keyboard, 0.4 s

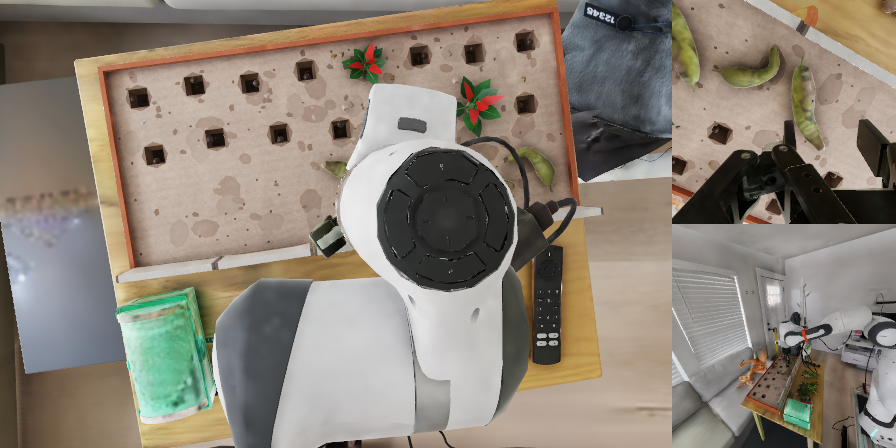R 62 640 -14, -1 100 1, -80 0 -60, 48. Camera 777, 5 100 -6, 100 -5 0

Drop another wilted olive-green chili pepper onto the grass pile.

> d1 w9 q1
